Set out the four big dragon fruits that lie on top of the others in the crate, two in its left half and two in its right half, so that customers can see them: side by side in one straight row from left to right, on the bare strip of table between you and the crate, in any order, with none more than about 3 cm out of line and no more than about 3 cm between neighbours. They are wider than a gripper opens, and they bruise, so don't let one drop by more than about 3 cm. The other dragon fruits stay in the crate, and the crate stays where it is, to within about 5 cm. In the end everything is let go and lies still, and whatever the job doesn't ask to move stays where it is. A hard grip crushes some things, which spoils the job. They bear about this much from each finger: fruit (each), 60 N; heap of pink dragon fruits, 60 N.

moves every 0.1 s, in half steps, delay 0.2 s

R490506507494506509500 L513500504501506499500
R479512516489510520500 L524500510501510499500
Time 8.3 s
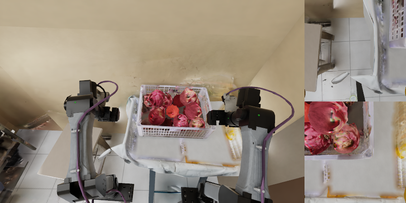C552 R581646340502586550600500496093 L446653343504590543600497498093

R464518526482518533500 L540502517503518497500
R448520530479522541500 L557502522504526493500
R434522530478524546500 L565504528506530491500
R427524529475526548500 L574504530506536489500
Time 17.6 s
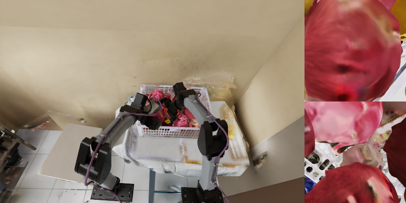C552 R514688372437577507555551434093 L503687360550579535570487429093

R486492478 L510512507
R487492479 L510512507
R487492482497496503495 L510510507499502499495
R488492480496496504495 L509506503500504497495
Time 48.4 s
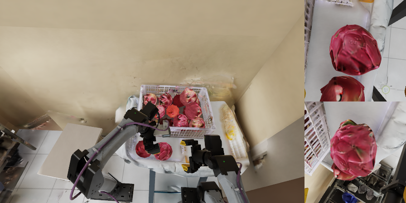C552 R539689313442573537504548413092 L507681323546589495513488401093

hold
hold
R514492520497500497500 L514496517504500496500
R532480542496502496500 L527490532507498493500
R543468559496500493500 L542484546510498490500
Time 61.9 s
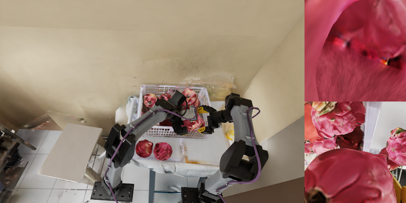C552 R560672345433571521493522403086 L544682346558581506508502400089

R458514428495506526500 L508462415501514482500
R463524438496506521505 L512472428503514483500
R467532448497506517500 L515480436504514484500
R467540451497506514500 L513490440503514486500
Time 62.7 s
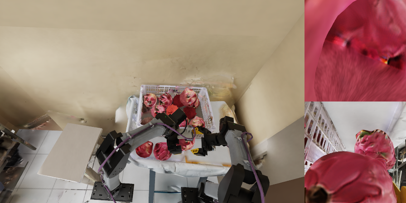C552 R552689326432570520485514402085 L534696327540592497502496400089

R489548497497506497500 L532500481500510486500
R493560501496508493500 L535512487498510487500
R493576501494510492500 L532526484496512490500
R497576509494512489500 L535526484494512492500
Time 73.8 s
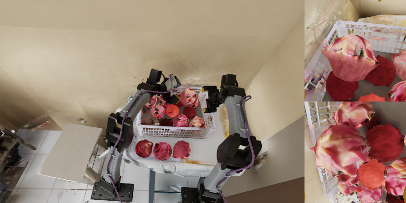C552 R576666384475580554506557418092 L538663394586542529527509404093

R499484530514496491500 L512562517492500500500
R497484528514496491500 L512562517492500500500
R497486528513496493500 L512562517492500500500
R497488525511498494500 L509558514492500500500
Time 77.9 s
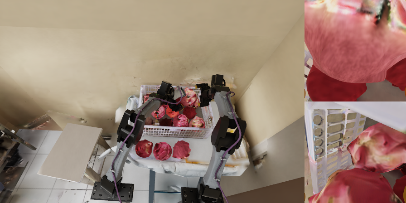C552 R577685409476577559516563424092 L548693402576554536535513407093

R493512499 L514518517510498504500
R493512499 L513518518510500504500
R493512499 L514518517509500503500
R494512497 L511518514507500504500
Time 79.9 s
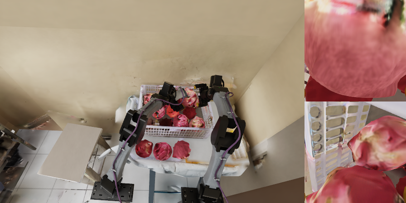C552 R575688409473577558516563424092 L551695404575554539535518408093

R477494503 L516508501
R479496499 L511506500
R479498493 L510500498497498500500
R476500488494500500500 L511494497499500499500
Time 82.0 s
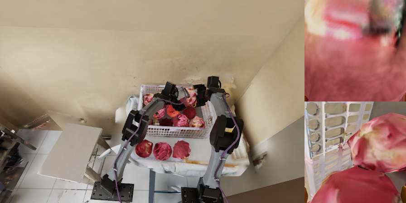C552 R573689411475576561516565426087 L554696405574555538535516408089

R473500482494494506500 L510476501507502496500
R474500483494494506500 L510476501507502496500
R474500483494494506500 L510476501507502496500
R474500483493492504500 L510476501507502496500
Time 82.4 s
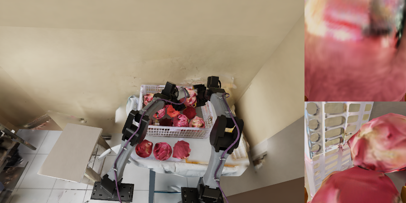C552 R573689411476575561515565426087 L553696405574555538535516408089

R474500483493492504500 L510476501507502496500
R473500485494492506500 L510476501507502496500
R474500483494492506500 L510476501507502496500
R474500483494492506500 L510476501506502494500
R474500483493492504500 L510476501507502496500
R474500483493492504500 L510476501507502496500
R470488490497492506500 L513446496511504491500
R467478496501492507500 L515416490515506487500
R465468502506490508500 L517390486518508484500
R463454495509486517500 L514382474520516486500
R460438486512480525500 L509374465520524486500
R457428481513476532500 L509364456521530484500
R456416476515472537500 L511356452525534483500
R460416483516476532500 L514356457525532480500
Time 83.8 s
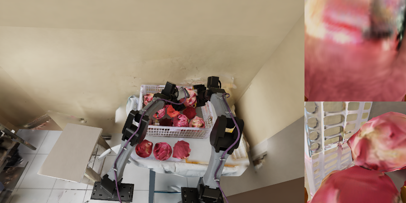C552 R573689410472575560515565425086 L553696404574557537534517407089

R462420491517478525500 L518360459524528479500
R465416491521480524500 L522354463525526477500
R465418493521480521500 L524356464524524476500
R465422496520482520500 L524358464524524476500
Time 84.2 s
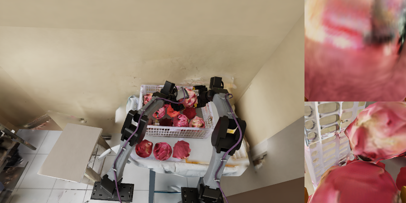C552 R572687407465574558512565425086 L552695403575557534529518406089

R466424500521482518500 L524358467524522476500
R465426502521484518500 L524360467522522474500
R466428503520484517500 L524360467522522474500
R466428503520484517500 L524360467522522474500
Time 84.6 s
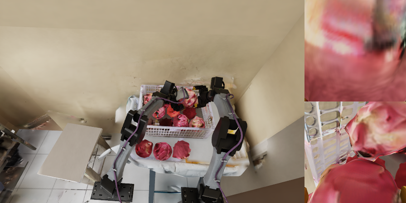C552 R572686406464573558512565425086 L552694403575557534528519406088

R466428503520484517500 L524360467522520474500
R466428503520484517500 L525360469522520474500
R466428503520484517500 L524360467522520474500
R466428503520484517500 L524360467522520474500
R466428503520484517500 L522360469522520474500
R466428503520484517500 L524360467522520474500
R466428503520484517500 L524360467522520474500
R500500500500500500500 L500500500500500500500
hold
L501494499
R499494501 L503488500
R500494500 L503488500
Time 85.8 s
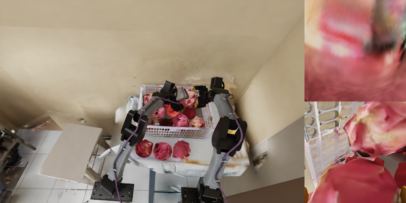C552 R571686406464573558512565425085 L552695403575557534528519406088

R500494500 L503488500
R500494500 L503488500
R499494501 L503488500
R499494501 L503490500
R500494500 L503490500
R499494501 L503490500
R499494501 L501490499
R489486503504496504500 L510460496507504493500
R479476502506492506500 L518432490513508487500
R469468503509490508500 L524404487517510483500
R468466505510490510500 L525398486518510481500
R469458500511488514500 L525390483521512481500
R470448496514486520500 L525382480524512484500
R470438493517486522500 L527374478525514483500
R470430490519484527500 L528366474528514483500
R469422489522484527500 L528360471530514484500
R469416489523484528500 L528356471530514484500
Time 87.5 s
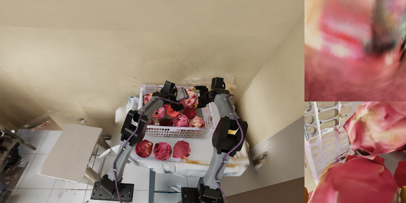C552 R572685405461571558510566426085 L552694402575557533526520406088

R470418488523484528500 L528358466530514484500
R470420485522484527500 L528362463528514486500
R470424482522484527500 L529364459527512484500
R470424479523484525500 L529368456525512486500
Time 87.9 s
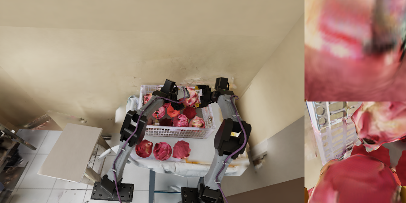C552 R572680403455566560507570429085 L552689402576555534524525406088

R471426478521484524500 L529370453525512486500
R470426479521482524500 L528372452525512486500
R469428481521482524500 L528374452525512486500
R469432478521482524500 L528378449525512486500
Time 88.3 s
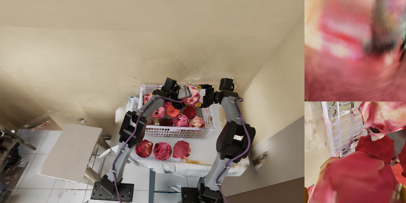C552 R573674400450560563503574432085 L553683400577554535521530407088

R473434471521482524500 L530384440524512487500
R476436462520482525500 L532384433522512488500
R477434458520480525500 L535384427522512488500
R480430455523480525500 L536384426524512487500
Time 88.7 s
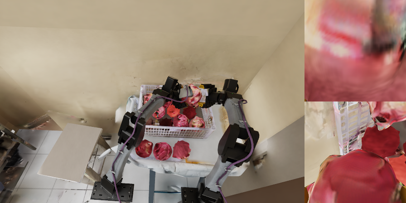C552 R573670396446554565500577436085 L554678397576554536519534408088

R480432449523480525500 L536386420524512487500
R482432444521480524500 L537390419522514488500
R488436432520480525500 L541392409522514488500
R491438421517480525500 L544396400522514488500
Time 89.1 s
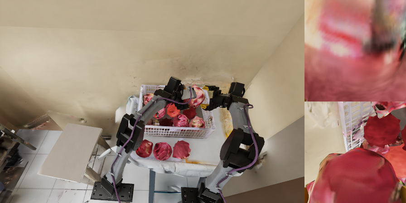C552 R575665389441547566495579439085 L556673390575554537517539409088

R485448432514482522500 L539408412518512487500
R486454425510484521500 L540416408515512487500
R488460418507486521500 L541424403513512487500
R489466411506486523500 L543430396511512486500
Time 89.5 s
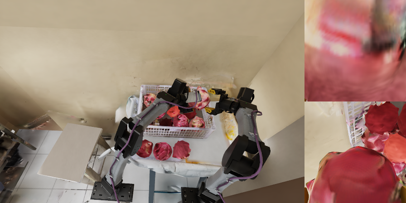C552 R579660380438540567491582443085 L559668382575554539514544411088

R489470403503488523500 L544434392508512486500
R486474400499490524500 L543440391507512484500
R487478395496494524500 L544446389504512484500
R481478417497492523500 L539446409505510483500
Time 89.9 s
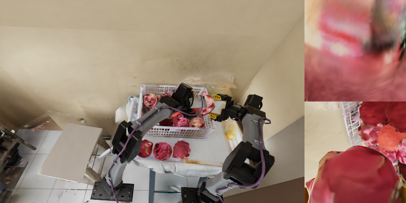C552 R582660368436538567488581442085 L563667370574557537511544411088

R478486417493496524500 L536454409503510483500
R475494411489498526500 L531466405500510486500
R475502397485500527500 L531474394496512487500
R474494413486500526500 L531468408497510486500
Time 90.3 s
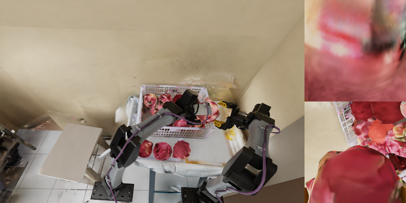C552 R585662357437539567485579440085 L565668360573559534509541409088

R468502416483502526500 L524478412494510489500
R464514414478502526500 L522492412490510493500
R464526403472506526500 L520506402486512495500
R465516418473504524500 L522500418489510492500
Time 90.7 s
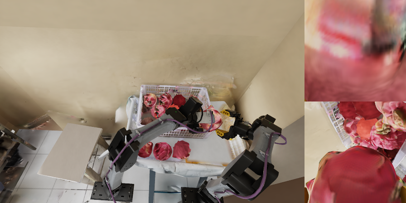C552 R586666346437540567480575437085 L567672349571564529505537407088

R461524420471504522500 L517508419484510493500
R459530418468504522500 L517518419482512496500
R457544407461508523500 L516530409477512500500
R458532420465506522500 L519520421479512496500
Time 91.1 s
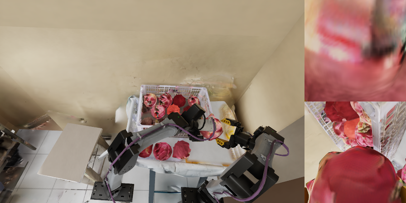C552 R586673337439544566475569432085 L566678340567571523501530405088

R458538426465506519500 L519526426477512497500
R460548430462506516500 L520536428476514499500
R461566423458510515500 L522552421470514502500
R467558434462508510500 L528546432475514497500
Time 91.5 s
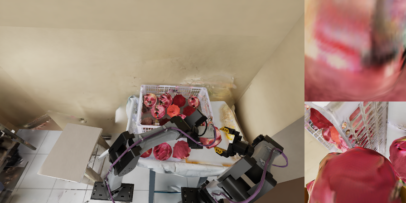C552 R585680329441548565469561427085 L564684332560578515496522402088

R472568442462508508500 L533554440475514497500
R474576449463510506500 L533560446473516499500
R474590449460512506500 L533570446472518500500
R477572455465510505500 L536550451474516495500
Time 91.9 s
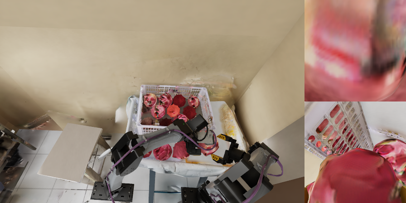C552 R583690323444555562465552422085 L561693326551585507493512401088

R483568466466514503500 L535540461479514499500
R484564473466516503500 L534530469482512504500
R484560476469518503500 L529524473485510507500
R490552485479514504500 L535518478489510497500
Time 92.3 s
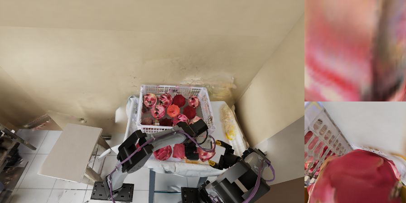C552 R582702320450565558462543418085 L560704323541591497490501401088

R491544489487508504500 L542510483494508486500
R491530492490506507500 L542498485497508480500
R497526494494504506500 L542496485498506479500
R497528494494504506500 L541500487498506479500
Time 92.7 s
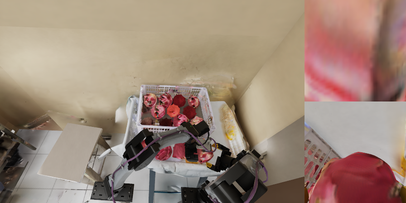C552 R583708319455569556459540418085 L560710323535594494489498401088

R496526493493502507500 L538500484497506480500
R491526489493502510500 L535504481496508482500
R489524489493502510500 L534506480496508482500
R489524486493502510500 L531510480494508483500
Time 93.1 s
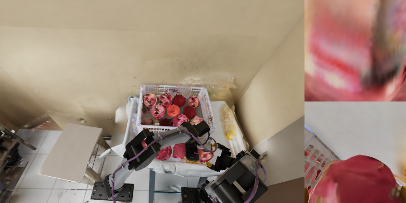C552 R584709320457569558459542419085 L561710324537593496489500401088

R489524486492502511500 L528512480494506483500
R490524487493502510500 L522514480494506486500
R491524486492502509500 L518516481493506487500
R491522486492502509500 L517516480493506490500
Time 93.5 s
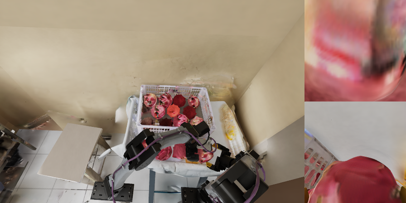C552 R584711320457569558459543419085 L561711324537593496489500401088

R493518487492502509500 L517512480493506490500
R491518486492502509500 L517510480493506490500
R491516486492502509500 L517510480493506490500
R491516486492502509500 L517510480493506490500
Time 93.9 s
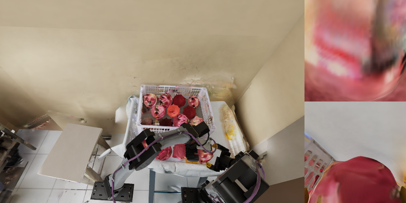C552 R584712320457569558459543419085 L562712324537593496489500401088

R491516486492502509500 L517508480493506490500
R491512486492502509500 L515508481493506490500
R491508489493502507500 L515502481494506489500
R493504490494502506500 L517500483494506489500
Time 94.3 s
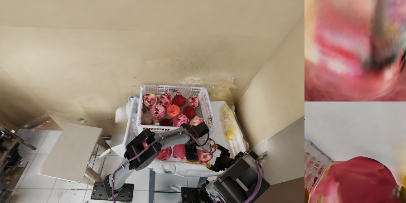C552 R584713320456569557459541419085 L561713324537593495489499401088

R493504490496502507500 L515498484496506490500
R491502492496502507500 L515496484494506492500
R491502492497502509507 L514496486494506492500
R491502492497502509500 L514496486494506492500
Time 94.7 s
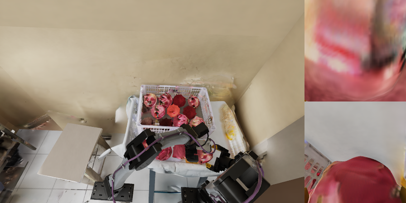C552 R584714320457570557459541418085 L562713323538592495489499401088

R491502492497502509500 L514496486494506492500
R491502492496502507500 L514496486494506492500
R491500492496500507500 L514496486494506492500
R490500493497500506500 L511496486496504493500
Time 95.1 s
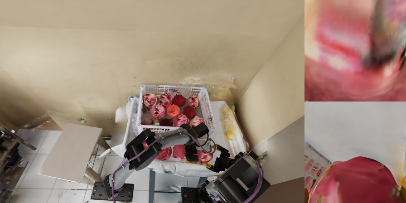C552 R584714320457570557458540419085 L562713323538592495489499401088

R490500493497500506500 L511496486496504493500
R490500493497500506500 L511496486496504493500
R490500493497500506500 L511496486496504493500
R490500493497500506500 L513496487496504493500
R490500493497500506500 L511496486496504493500
R490500493497500506500 L513496487496504493500
R490500493497500506500 L511496486496504493500
R490500493497500506500 L511496486496504493500
R490500493497500506500 L513496487496504493500
R494496497500500503514 L507494493497502494500
R500494500503500500509 L503490497500502497500
R508494497503500500506 L503490497
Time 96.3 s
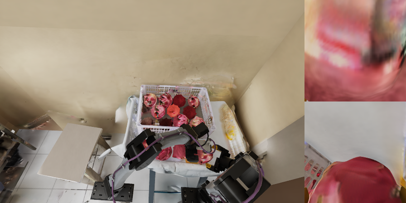C552 R584714320457570557458540419086 L562713323539592495489499401088

R515496493 L499492499
R525496488 L496492499500500500514
R531492486 L493494501500500500506
R532480481 L482492504
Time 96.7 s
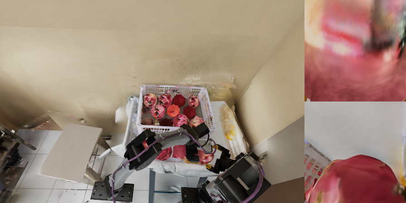C552 R585714319456568559457541420092 L564713322541591494487499401090

R531470477497498494500 L469492509501496507500
R524452473499498493500 L458474515500494508500
R519438469497498492500 L448458516502494510500
R521432464497498489500 L453428513502494513500
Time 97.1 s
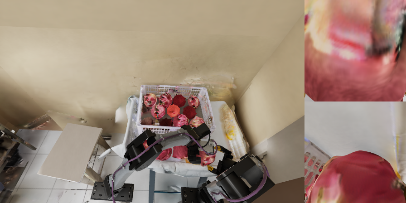C552 R586711316453567558456540419092 L566712321544589492485499401093

R528430463497498486500 L462400510502494513500
R535436461497500483500 L465382507502492516500
R536442457496500482500 L453388499497492523500
R535446456494498480500 L439412488493490533500
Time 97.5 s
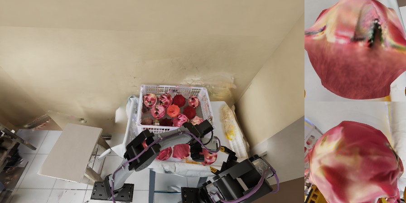C552 R586701312452564559454540420092 L572699324552585495484504401093

R533450454493496479500 L432434484491490538500
R531460457490494479500 L426472487488488544500
R526468459487494479500 L422510491485486550500
R524482464487494479500 L415552495484486554500
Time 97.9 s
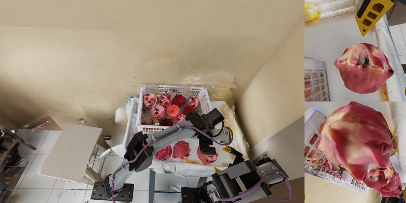C552 R588692308453562562453542422092 L578673323560580498483510402093

R524492470487494479500 L414570497484486554500
R524500476487496479500 L415572501485486550500
R527502478488496478500 L422562505488486544500
R529504478487498476500 L427556506491486541500
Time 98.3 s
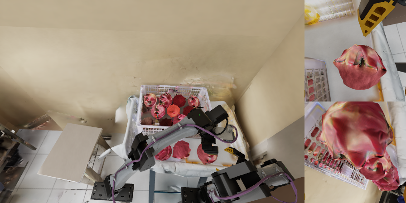C552 R588690307451562562453541422092 L576673321555583495482506402093

R531504480487498476500 L429554506491486538500
R527504481487498479500 L432550506492488537500
R518508484490498485500 L439546505492490534500
R513510490491498492500 L445542502493492530500
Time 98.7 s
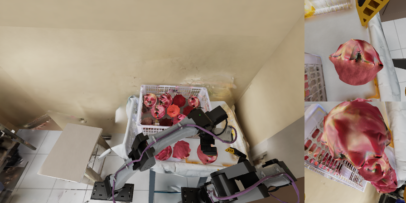C552 R590689305455566560456542421092 L574674321552585495484504401093

R510510493494500494500 L453532502493494524500
R510506498 L463518498495496517500
R510504501 L474512492496498513500
R506502503 L484508490497500509500
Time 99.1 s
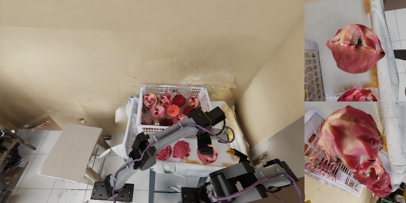C552 R591690304456570557459540418092 L569679323544590496487501401093

R503500503 L491504492
R503500503 L499500493
L501498496
L504496496
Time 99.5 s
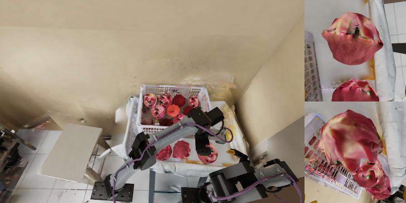C552 R591690304457570557459541418092 L566680322539592495488499401093

L504496496
L503496497
L503496497
L503496500
L503496500
L503496500
L503496500
L503496500
R504512510496498499492 L503496500
R509526517489496497492 L503496500
R516546530480494495484 L503496500
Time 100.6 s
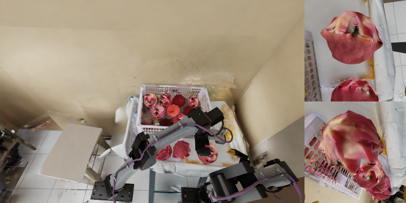C552 R592690304458571557458541419090 L566680322539592495488499401093

R522562535470492493484 L503496500
R530580538463494492484 L501496501
R537588536459496488484 L501496501
R543588536459496485484 L503496500
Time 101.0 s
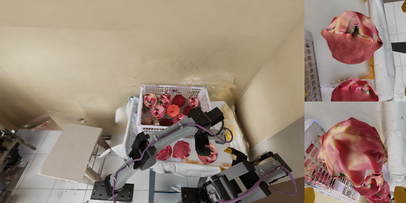C552 R593696310456576547465534413068 L566680322539592495488499401093

R544586535459498482484 L501496501
R531562525470500485488 L501496501
R516540513480502486494 L503496500
R501522504487504490500 L503496500
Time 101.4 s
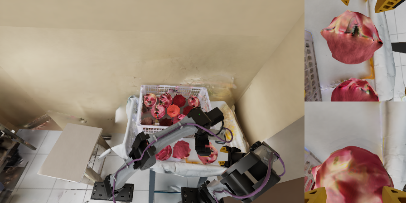C552 R596707316457585532470520407046 L566680322539592495488499401093

R489516500490502493500 L501496501
R479514499493500496500
R472514497493500496500
R467514496493500499500
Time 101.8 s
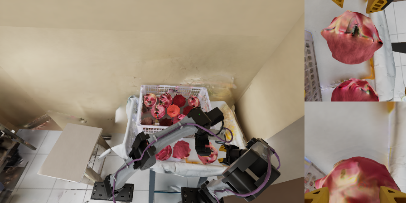C552 R596709318460587530469518407045 L566680322539592495488499401093

R460514498494500500500
R458514498494500503500
R456512499
R458512500
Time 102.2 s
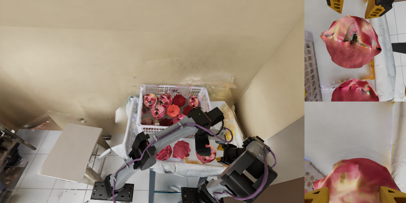C552 R593709319462588529469518406045 L567680322540592495488499401093

R458512500
R459512499
R460510500
R470510499
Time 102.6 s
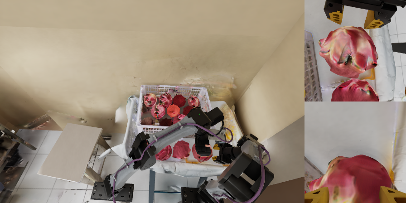C552 R588709320461588528469517406045 L567680322540592495488499401093

R473510496
R474512492497500506500
R476512490497498506500
R503512483497498506500
